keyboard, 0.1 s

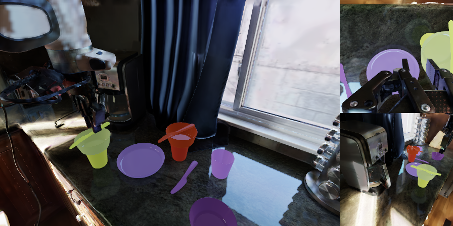R -217 256 403, -1 100 10, -77 -7 63, 32. Camera 487, 0 47 88, 100 0 0

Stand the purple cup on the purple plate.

> d7 f1 q1
